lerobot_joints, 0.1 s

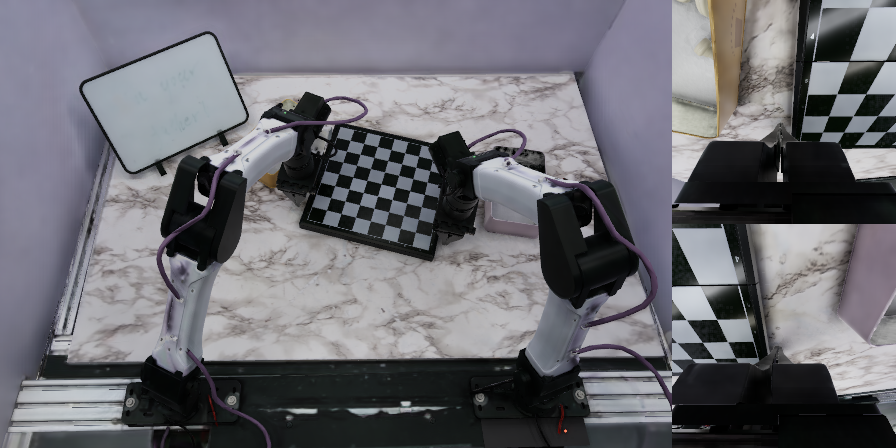R joints 19 106 67 -41 7 35, 315 -196 15, 19 -7 -98, -29 -96 1, 0. L joints -26 131 105 -52 -1 -8, 408 106 20, 19 -6 -98, -29 -96 0, 0. Camera -169 45 953, 48 -1 -88, -2 -100 1
{"right_j1.pos": 19.1, "right_j2.pos": 106.2, "right_j3.pos": 67.1, "right_j4.pos": -41.4, "right_j5.pos": 7.0, "right_j6.pos": 35.5, "right_grip.pos": 0, "left_j1.pos": -26.4, "left_j2.pos": 130.9, "left_j3.pos": 105.3, "left_j4.pos": -52.2, "left_j5.pos": -1.1, "left_j6.pos": -8.1, "left_grip.pos": 0}

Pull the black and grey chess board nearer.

{"right_j1.pos": 20.0, "right_j2.pos": 106.4, "right_j3.pos": 69.5, "right_j4.pos": -38.6, "right_j5.pos": 3.2, "right_j6.pos": 37.2, "right_grip.pos": 0, "left_j1.pos": -28.4, "left_j2.pos": 130.9, "left_j3.pos": 105.4, "left_j4.pos": -50.9, "left_j5.pos": 3.0, "left_j6.pos": -10.0, "left_grip.pos": 0}
